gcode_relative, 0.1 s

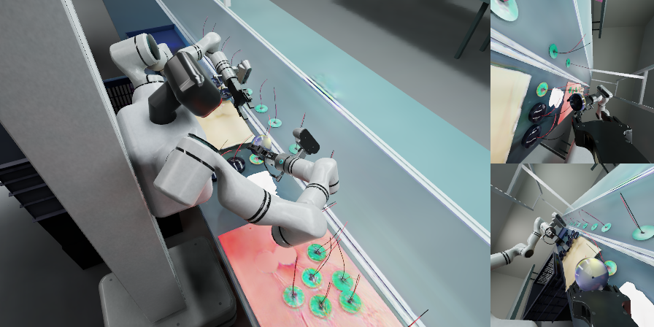R 278 50 127, -18 88 -43, 56 -26 -78, 61. L 305 182 207, 4 -95 -31, 23 -29 93, 57. Camera -69 -610 869, 29 62 -73, 91 -42 0

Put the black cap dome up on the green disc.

T1 G91 G1 X1.5 Y2.3 Z-7.0 A-5.6 B1.0 C0.1 S49.9
T2 G91 G1 X-1.0 Y22.9 Z-3.9 A4.9 B-2.7 C-0.2 S64.2
